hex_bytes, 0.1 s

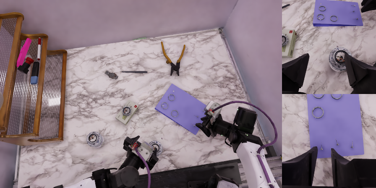R 250 819 211, -63 55 54, 64 -1 77, 29. L 11 772 110, 54 29 79, 82 2 -57, 78. Camera 891, -1 92 39, 100 1 0

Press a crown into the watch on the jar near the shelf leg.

7CD7F880A8148117FCAC67F082E80F7F6806801171
